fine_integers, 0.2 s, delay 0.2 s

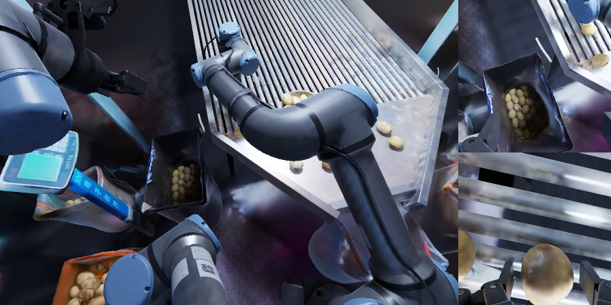R 769 146 21, 0 0 -100, 84 54 0, 60. L 370 306 418, 46 -2 -89, -1 -100 2, 88. Camera 67 -1 755, 47 14 -87, 16 -98 -7
76930,14563,2089,-15015,-27587,-56,6036,37025,30623,41793,30305,0,7421,8751

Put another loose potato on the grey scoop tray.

76967,14415,2151,-15021,-27578,-64,1981,37025,30623,41792,30305,-1,7420,8754
